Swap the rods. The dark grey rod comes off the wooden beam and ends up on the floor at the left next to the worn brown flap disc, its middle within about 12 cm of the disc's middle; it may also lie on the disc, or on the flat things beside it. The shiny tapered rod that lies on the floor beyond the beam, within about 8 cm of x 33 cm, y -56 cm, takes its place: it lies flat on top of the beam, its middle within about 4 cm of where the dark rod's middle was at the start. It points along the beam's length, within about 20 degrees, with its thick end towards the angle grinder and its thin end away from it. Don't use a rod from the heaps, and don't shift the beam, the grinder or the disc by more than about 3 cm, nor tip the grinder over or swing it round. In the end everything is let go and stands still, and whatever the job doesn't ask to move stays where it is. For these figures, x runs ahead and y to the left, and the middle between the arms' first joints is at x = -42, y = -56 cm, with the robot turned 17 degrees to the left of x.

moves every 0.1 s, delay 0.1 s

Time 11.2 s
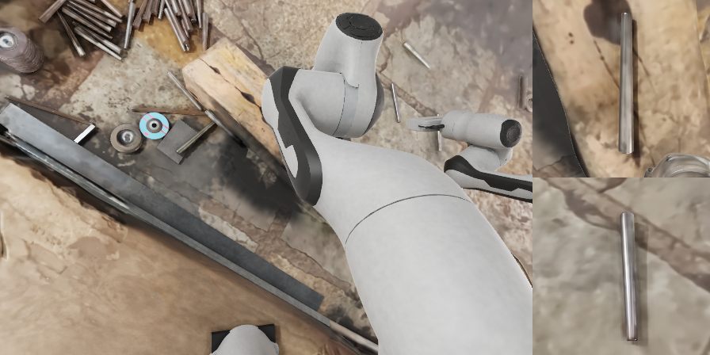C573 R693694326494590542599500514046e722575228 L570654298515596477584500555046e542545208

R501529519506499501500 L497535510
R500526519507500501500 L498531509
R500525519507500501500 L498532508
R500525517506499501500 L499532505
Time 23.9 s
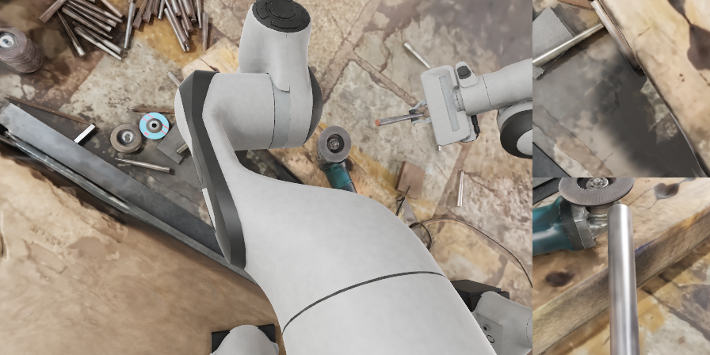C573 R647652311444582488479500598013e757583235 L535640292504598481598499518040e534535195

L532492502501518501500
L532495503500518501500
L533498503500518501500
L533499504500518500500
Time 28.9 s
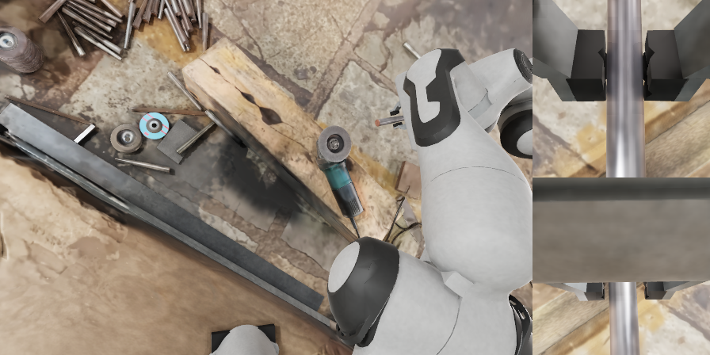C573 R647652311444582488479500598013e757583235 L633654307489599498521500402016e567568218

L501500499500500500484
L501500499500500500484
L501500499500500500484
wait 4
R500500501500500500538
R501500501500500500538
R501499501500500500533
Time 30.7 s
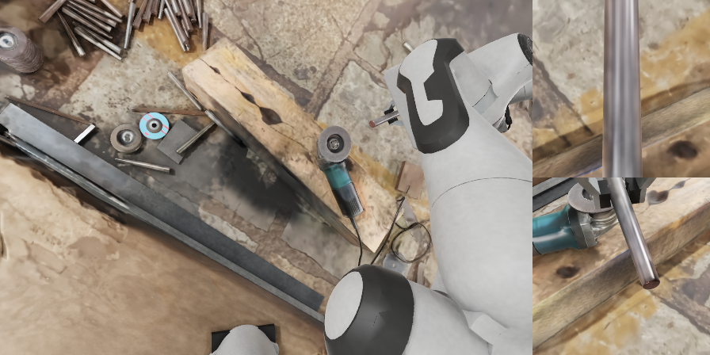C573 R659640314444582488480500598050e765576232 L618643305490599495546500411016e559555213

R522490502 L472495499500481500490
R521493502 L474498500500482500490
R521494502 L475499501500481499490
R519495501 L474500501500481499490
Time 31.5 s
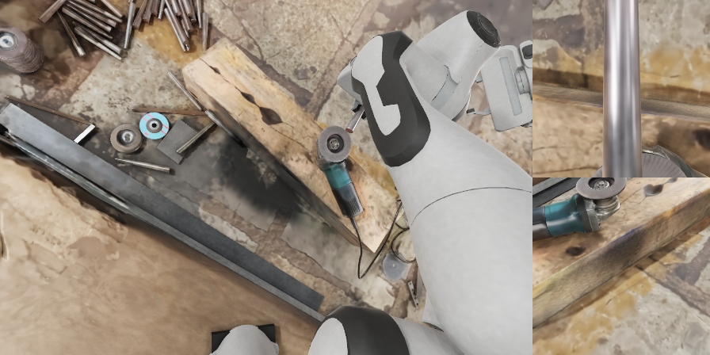C573 R675635318444582488480500598050e773573228 L596642306495599490587500450016e551548209

R511497500 L475503502500481500490
R508498499 L477503502501481500490
R506498499 L477503501500482500490
R503499498 L477503501500482500490
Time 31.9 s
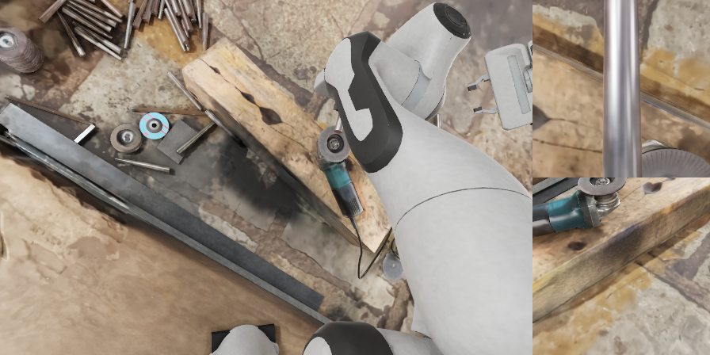C573 R678634318444582488480500598050e775572227 L586643307497599489597500477016e549546208

R501499498 L476503503500481500490
R500500498 L476503503501481500490
L477503501500481499490
L477504501500481499490
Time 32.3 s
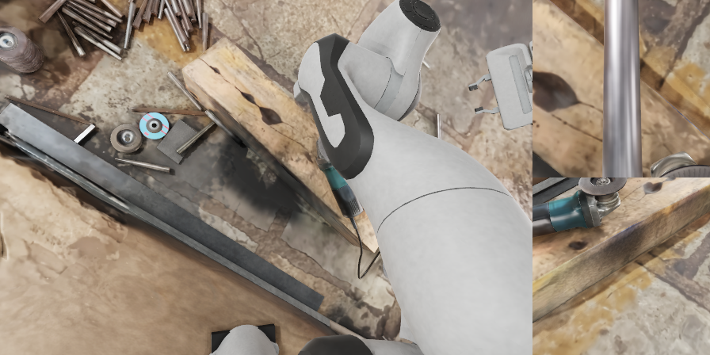C573 R679634318444582488479500598050e775572227 L576645308501599489600500505016e546545208

L476505501500482500490
L476509501500482500490
L477511500500481500490
L479515498500481500490
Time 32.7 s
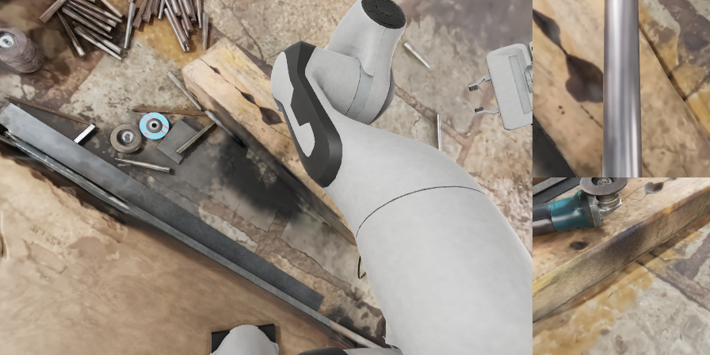C573 R679634318444582488479500598050e775572227 L565648308504599489594500533016e544545208

L482519497501482500490
L491525494501482500490
L497528493500481500490
L505529491500481500490
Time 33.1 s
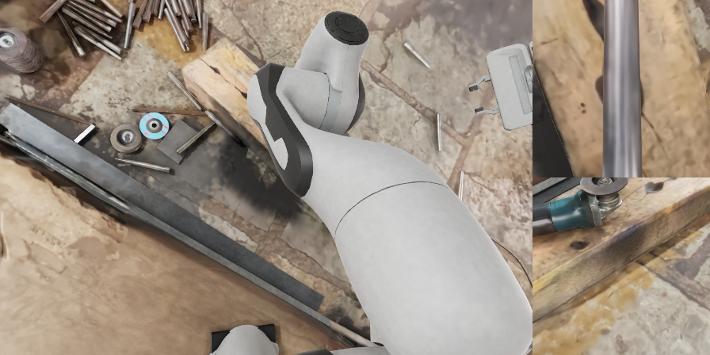C573 R679634318444582488479500598050e775572227 L560658306507599490581500558016e543546209

L510529491500481500490
L512530490501486500490
L512530491501491500490
L510528492501496500490
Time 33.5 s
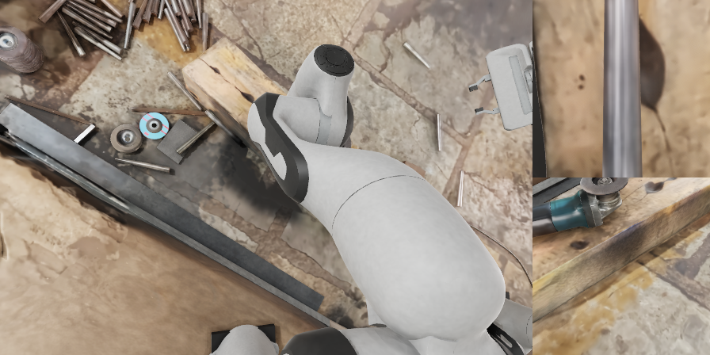C573 R679634318444582488479500598050e775572227 L565670301509599492567500574016e545549211

L508524493
L506516496
L504513498
L504512498
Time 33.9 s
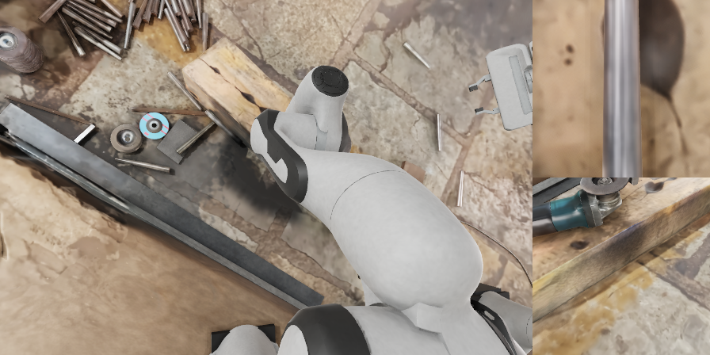C573 R679634318444582488479500598050e775572227 L567678299509599492567500574016e547552214

L503512498
L503510499
L502507500
L502506500
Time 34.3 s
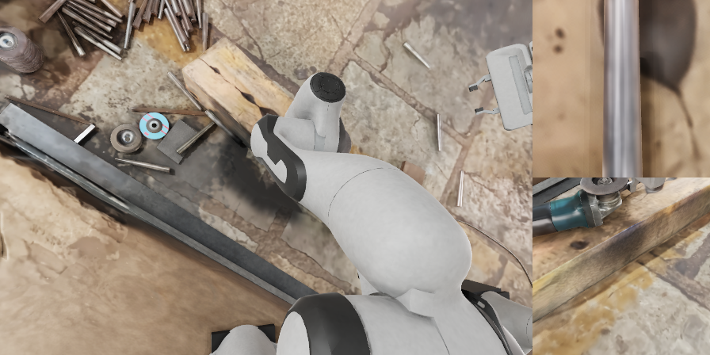C573 R679634318444582488479500598050e775572227 L568682298509599492567500574016e548553215

L502507500
L502507500
L501506501
L501505501
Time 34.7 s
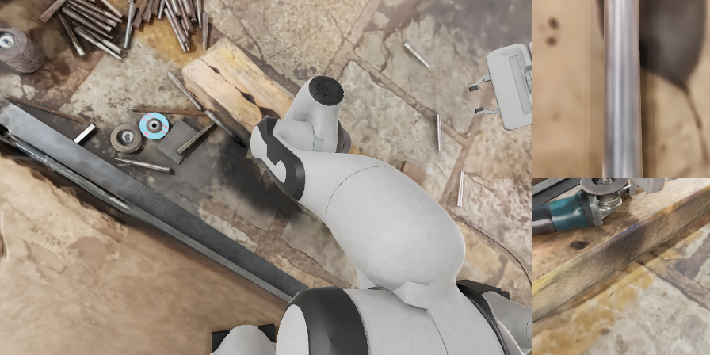C573 R679634318444582488479500598050e775572227 L568684298509599492567500574016e548555216

L501502501
hold
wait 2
L501500501500500500524
L501499501500500500524
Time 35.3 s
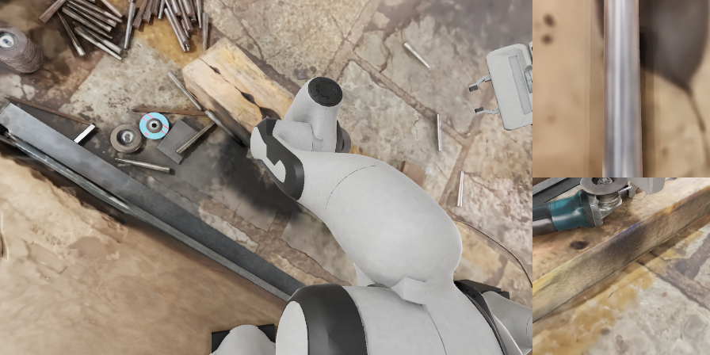C573 R679634318444582488479500598050e775572227 L568685298509599493567500574016e548555216

L500499501500500500523
L499499499
L499488499
L499476500
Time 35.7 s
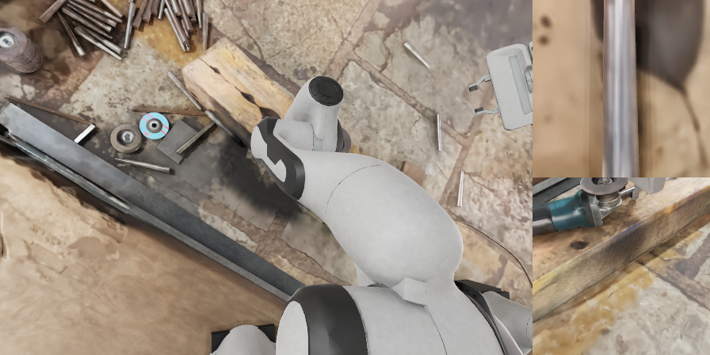C573 R679634318444582488479500598050e775572227 L569684298509599493567500574040e548553215

L498462501
L497457500
L496455500
L497454500
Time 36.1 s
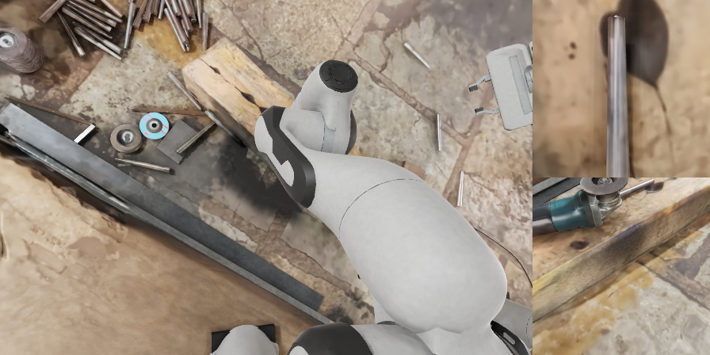C573 R679634318444582488479500598050e775572227 L568666299509599493567499574040e547546208

L497454500
L497455500
L498474500
L499493500
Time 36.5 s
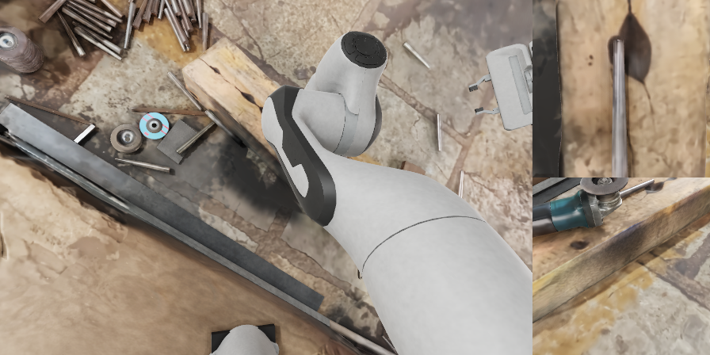C573 R679634318444582488479500598050e775572227 L567648300509599493567499574040e545540202

L500507500
L500504501
L499498501
hold
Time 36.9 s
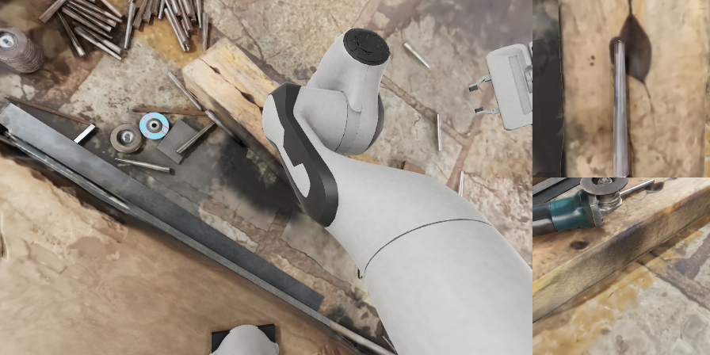C573 R679634318444582488479500598050e775572227 L567650300509599493567499574040e545540201

hold
hold
hold
hold
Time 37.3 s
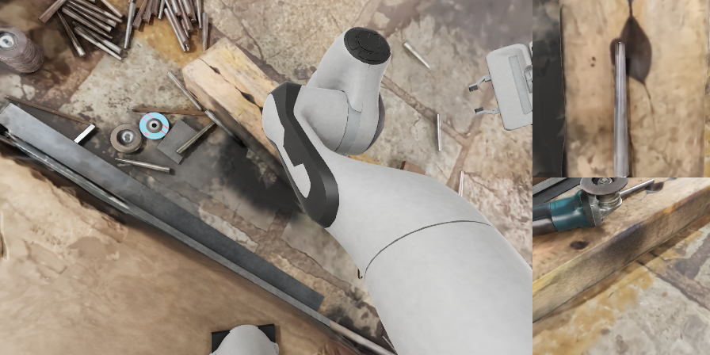C573 R679634318444582488479500598050e775572227 L567650299509599493567500574040e545540201

hold
hold
hold
hold
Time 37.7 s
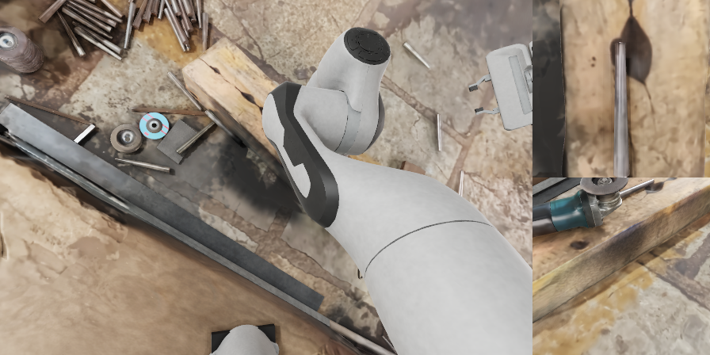C573 R679634318444582488479500598050e775572227 L567650299509599493567500574040e545540201

hold
hold
hold
hold
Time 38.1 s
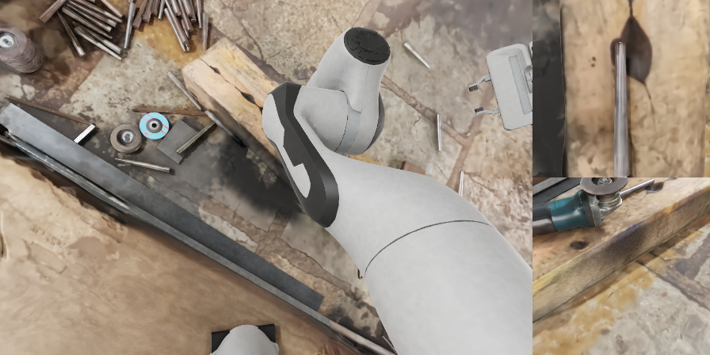C573 R679634318444582488479500598050e775572227 L567650299509599493567500574040e545540201

hold
hold
hold
hold
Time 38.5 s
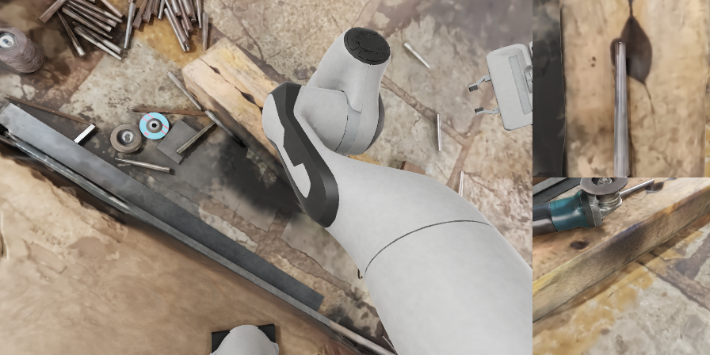C573 R679634318444582488479500598050e775572227 L567650299509599493567500574040e545540201

done
